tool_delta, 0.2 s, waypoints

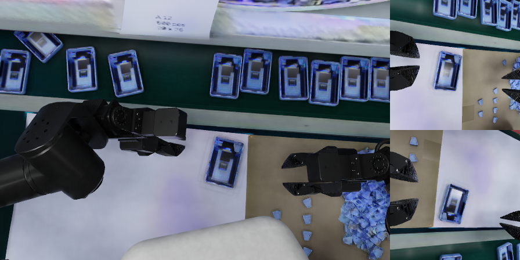R 197 840 49, -50 87 -1, -4 -1 100, 28. L -30 839 120, 53 85 -4, -8 0 -100, 11. Camera 953, 0 98 17, 100 0 0

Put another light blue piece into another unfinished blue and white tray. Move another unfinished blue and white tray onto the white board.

R495494497501500499501 L489492496501500498501
